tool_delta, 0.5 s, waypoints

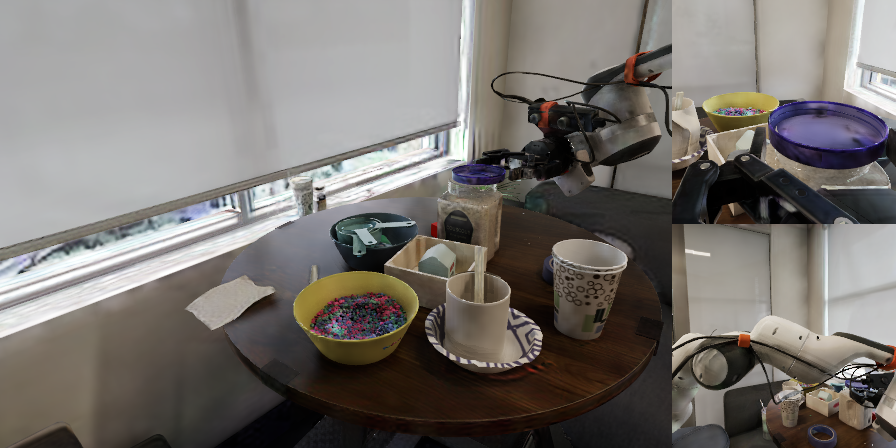R 277 237 789, -90 0 -44, -44 0 90, 88. Camera 401, -3 38 92, 100 7 0

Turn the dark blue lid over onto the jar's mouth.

R499503515497500501501
